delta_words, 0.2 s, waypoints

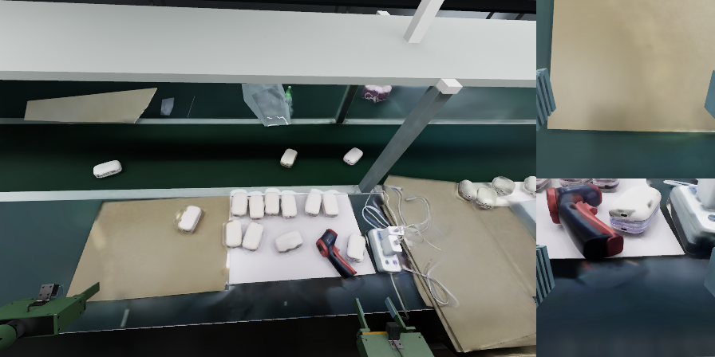R 330 681 52, -3 37 93, 100 0 3, 86. L -489 672 81, -4 83 56, 100 0 8, 86. Camera 745, 4 82 57, 100 -5 0

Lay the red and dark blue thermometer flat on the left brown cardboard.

R left 2 up 1 away 3 tipnear 1 ccw 1 L right 0
